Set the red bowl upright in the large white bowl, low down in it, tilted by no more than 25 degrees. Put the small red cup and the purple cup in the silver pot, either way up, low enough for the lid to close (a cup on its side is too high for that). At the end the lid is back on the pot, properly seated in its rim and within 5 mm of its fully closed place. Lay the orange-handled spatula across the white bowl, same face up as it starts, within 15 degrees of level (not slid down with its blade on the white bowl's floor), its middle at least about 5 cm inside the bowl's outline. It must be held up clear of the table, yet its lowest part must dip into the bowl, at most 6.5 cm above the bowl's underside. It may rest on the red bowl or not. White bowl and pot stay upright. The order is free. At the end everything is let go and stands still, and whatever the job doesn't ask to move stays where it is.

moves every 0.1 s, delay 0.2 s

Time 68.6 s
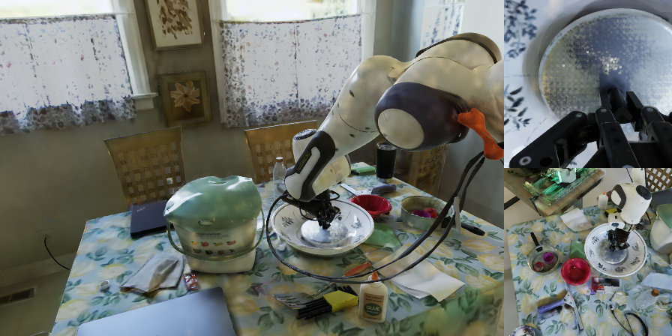C521 R550642479520596518435500576022e567518371

hold
hold
R501500498
R501500498
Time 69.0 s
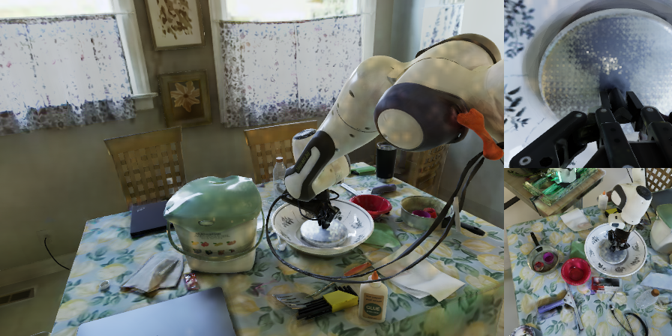C521 R550642480520596518435500576022e567518371

R501500498
R501500498
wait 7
R502488499
R503477499
R513464501
R522451505
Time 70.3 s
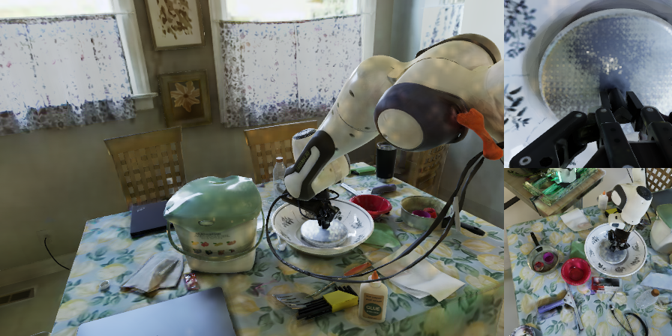C521 R550642479520596517435501576022e568517371

R531449507
R538452506
R542458503
R543463502
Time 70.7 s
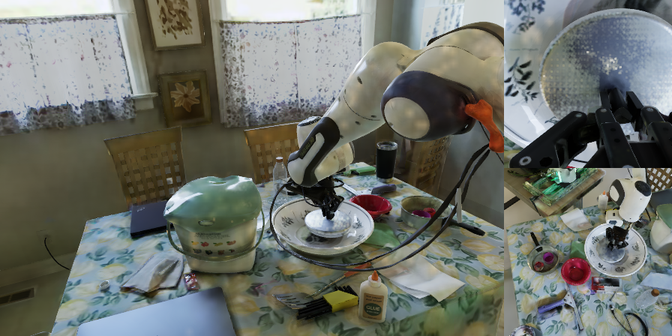C521 R555632482520597516435501576022e571513371

R543465501
R541465501
R541465502
R541466502
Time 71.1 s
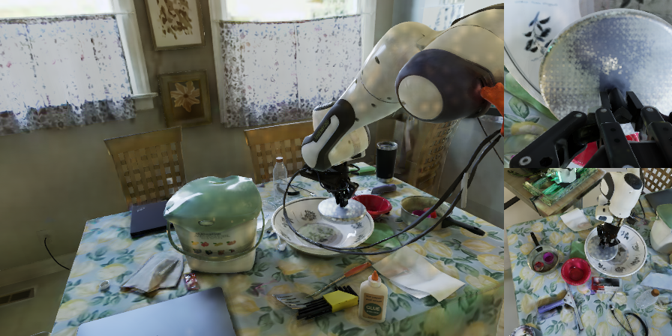C521 R567624484520597516435501576022e576507370

R542468503
R543469503
R545472503
R545475504502500499490
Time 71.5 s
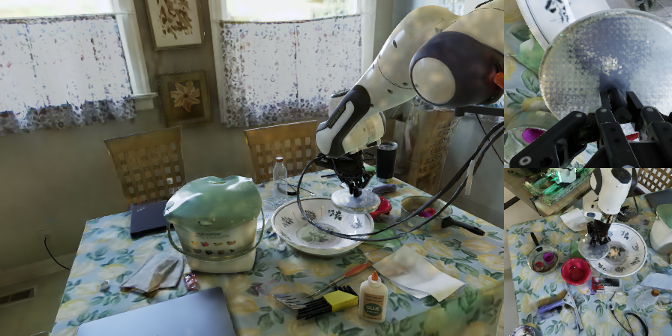C521 R579616486520597515435501576022e582503369

R546479504
R546482505
R547486505
R547489506
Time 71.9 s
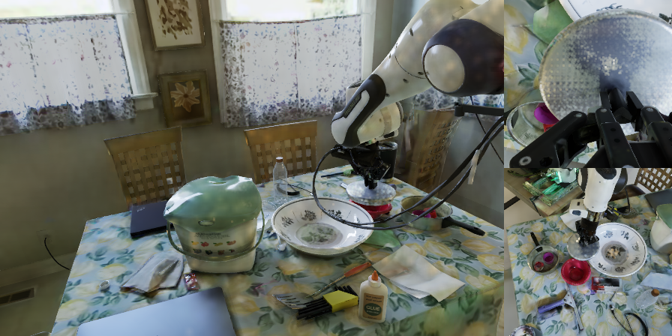C521 R592612488520597515436501577022e587500370

R547493507
R546496508503499500490
R544500510503499500490
R542504511503499501490
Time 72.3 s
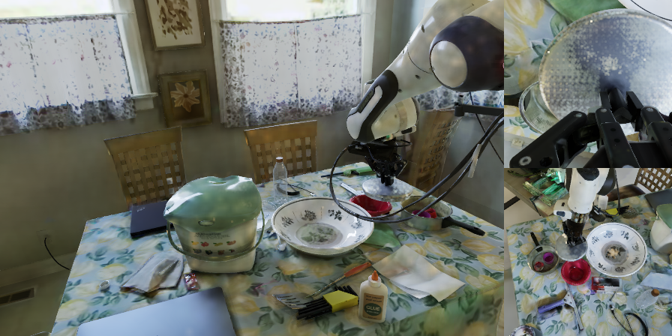C521 R606611490521597514437503577022e591500372

R540508512504499501490
R539512514504499501490
R540515515504499500490
R540516516504499500490
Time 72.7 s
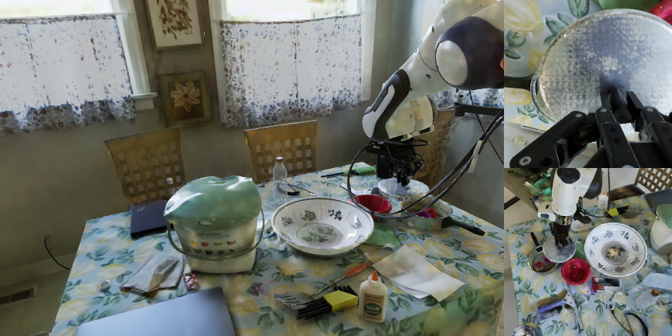C521 R620613491520597513437503577022e596500375

R541516517504499499490
R540515518504499499490
R529509518504499499490
R524510517504499499490
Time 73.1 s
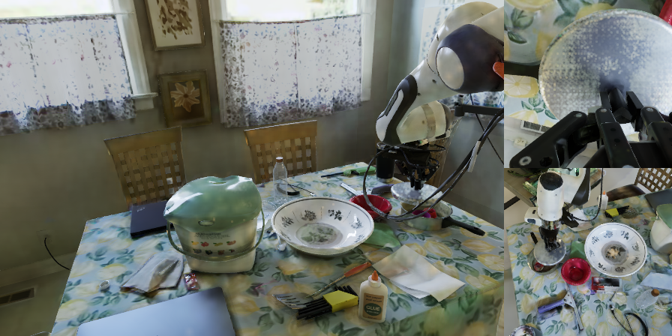C521 R632618492519597513436503577022e599502379

R520510517505499499490
R517509516505499499490
R512511513504499498490
R507511511504499498490
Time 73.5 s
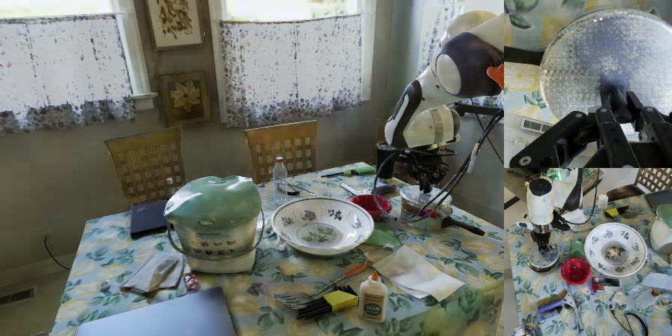C521 R640623493519597513436502577022e601505383

R503507511504499498490
R501507510504499498490
R501505509504499499490
R502505509504500499490
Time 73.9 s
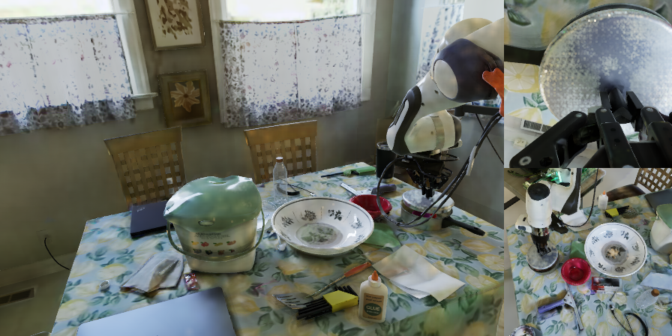C521 R642627493519597513436503577022e602507385

R503504509504500499490
R503504508504500499490
R503504508505499499490
R503503508505499499490
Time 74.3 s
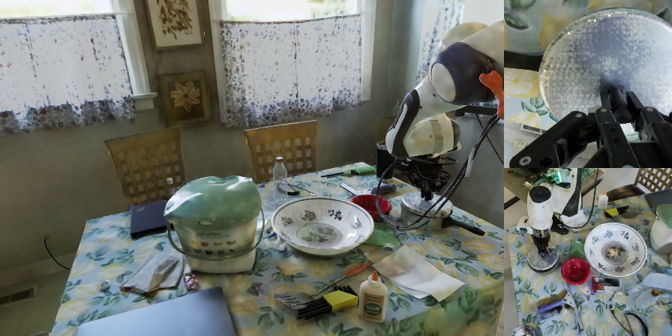C521 R641629493519597513436503577022e601508386

R503501507504499499490
R503499506504500499490
R503497506504500499490
R503497506504500499490
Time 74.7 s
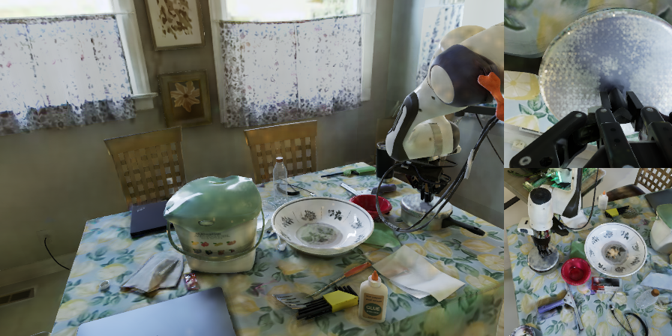C521 R641631493519597513436502577022e601509387

R503497506504500498490
R502498506503500499490
R502498504
R501499501
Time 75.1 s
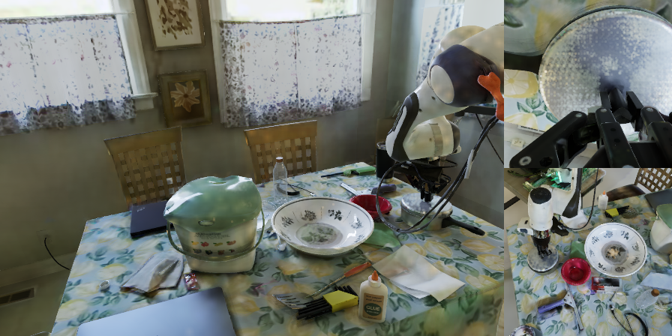C521 R642631494520597515436501577022e601509387

hold
hold
hold
hold
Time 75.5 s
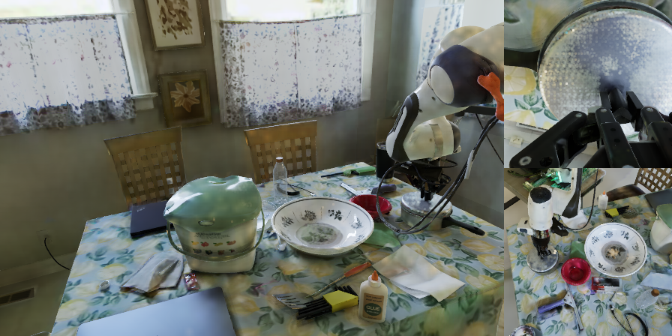C521 R642631495520597516436500577022e601509387

R500502499
R499504498
R499504498
R499503499
R499502500
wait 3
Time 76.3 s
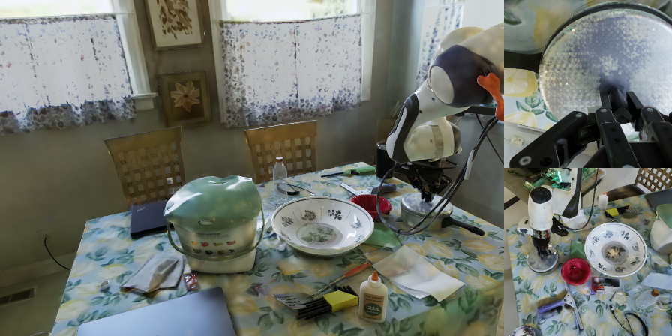C521 R642631494520597516436501577022e601509387

R499500500501500500523
R500500500501500500523
R500500500500500500523
R500500499500500500514
R500500499500500500505
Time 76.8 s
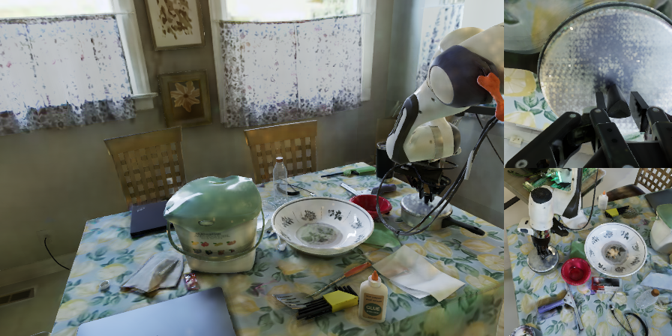C521 R642631495520596517436500577035e601509387

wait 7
R499485499
R499471499
R493455497
R487442494
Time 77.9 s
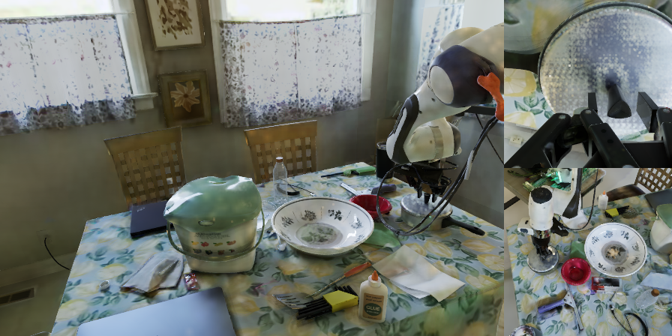C521 R642631495520596517436500577044e601508386

R474453488501500508500
R465468483505501516500
R462489479507501522500
R461503478509501524500
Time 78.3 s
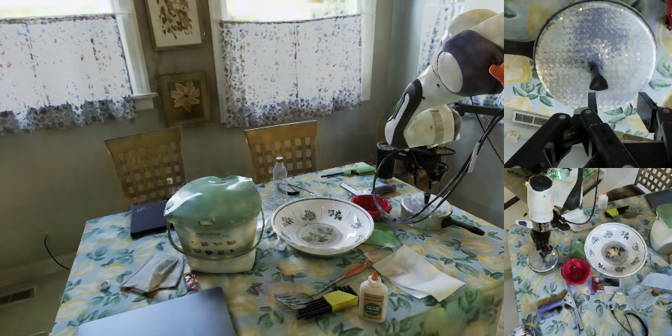C521 R638618496517596521436495577044e602503381

R462510480511500525500
R462511481511499525500
R463513485512499524500
R466514489512499524500
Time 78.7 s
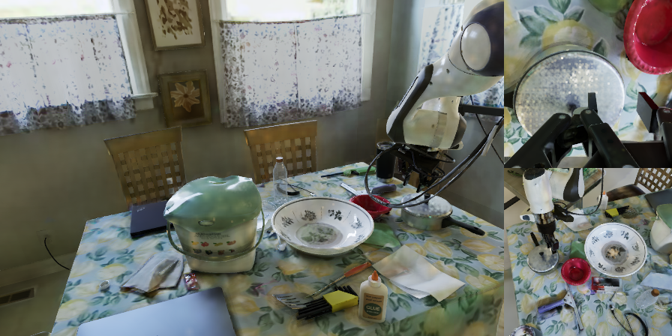C521 R625620492495595530443473577044e608498377

R478508493509499516500
R484510499506498509500
R488511504503498503500
R486514507502498501500
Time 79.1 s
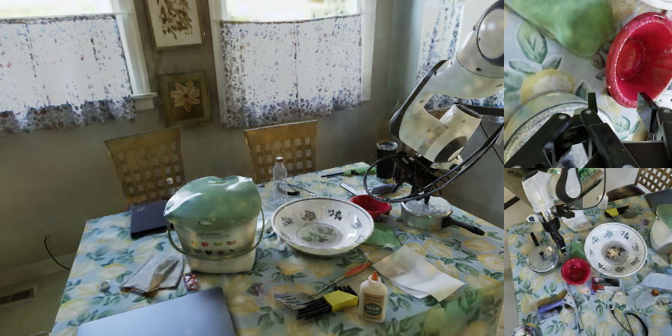C521 R615625489474588539452453574044e613497377

R488518508
R491519510
R496517513
R498514514
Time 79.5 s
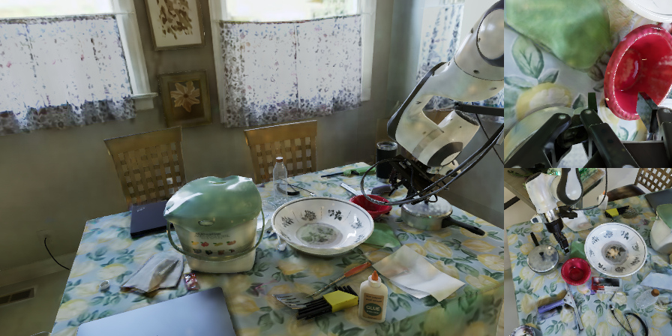C521 R611628488472587540453451573044e613498378

R499513515
R499512515
R499512515
R499510514
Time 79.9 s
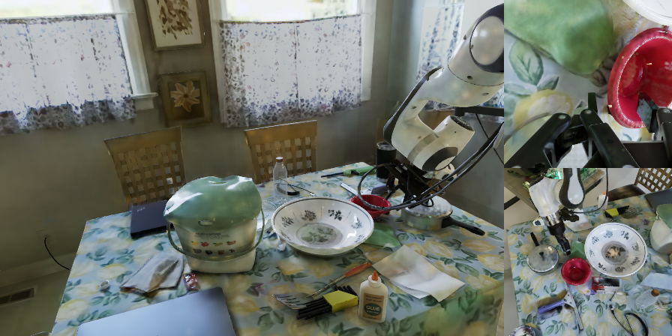C521 R610632489473587540453452574044e613500380

R500508512
R501505511
R501504510
R501503509
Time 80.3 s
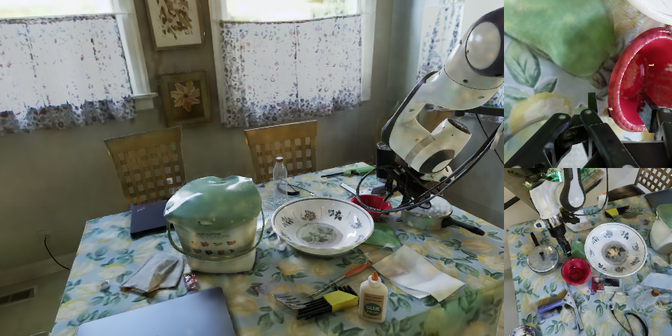C521 R609634491473587540453452574044e612502382

R501503509
R501503508
R501503506
R500502503
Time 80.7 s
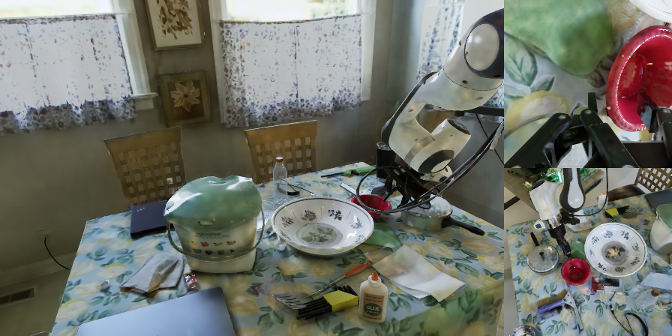C521 R610634492473587541452451573044e612502383

hold
hold
R499498499
R499498499
